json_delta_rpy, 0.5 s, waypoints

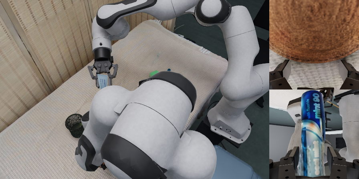R 469 125 271, -70 64 -31, -67 -74 0, 40. L 250 289 17, -37 4 -93, -8 -100 -1, 70. Camera 24 422 986, 38 -42 -83, -74 -67 1

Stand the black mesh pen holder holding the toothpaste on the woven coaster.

{"right": {"position": {"x": 0.1, "y": 0.1, "z": -0.1}, "grip": 0.01}, "left": {"position": {"x": 25.0, "y": -6.0, "z": -0.6}, "rotation": {"roll": -0.6, "pitch": -2.5, "yaw": 0.1}}}
